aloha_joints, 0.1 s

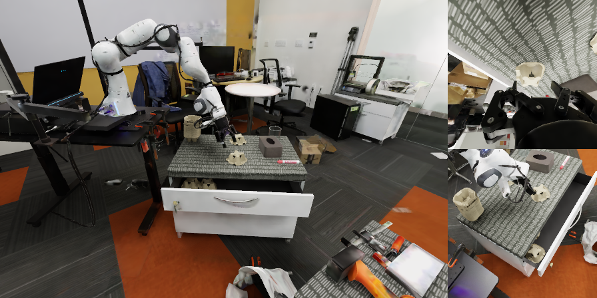R joints 20 64 -18 -102 42 188 1, 681 -67 85, 40 -24 -89, 50 86 0, 88. Camera 817 -1062 598, -15 87 -47, 99 17 0
[0.348, 1.120, -0.318, -1.775, 0.725, 3.274, 0.021, 1.00]

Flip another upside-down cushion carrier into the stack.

[0.336, 1.243, -0.323, -1.652, 0.728, 3.306, 0.043, 1.00]
